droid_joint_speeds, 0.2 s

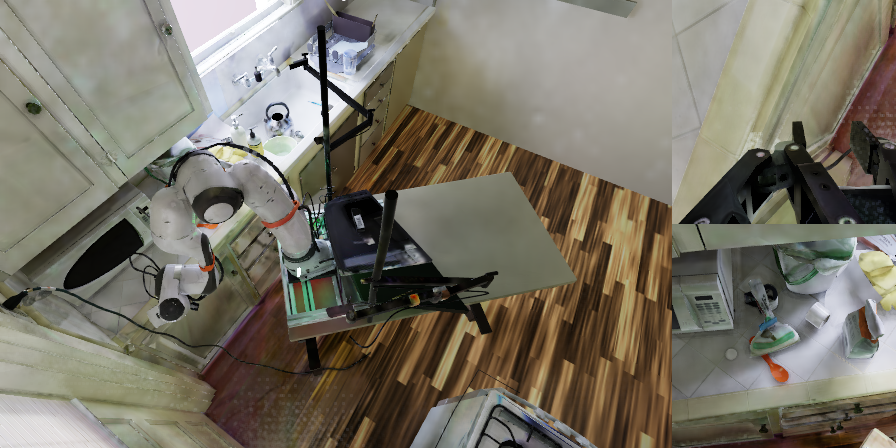R joints 9 18 9 -139 -72 146 13, 472 92 34, 28 -41 -87, -87 26 -41, 40. Camera -42 619 1294, -10 -52 -85, -98 19 0

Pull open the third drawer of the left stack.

[0.01, 0.24, -0.08, -0.01, -0.32, 0.04, 0.08, 0.47]
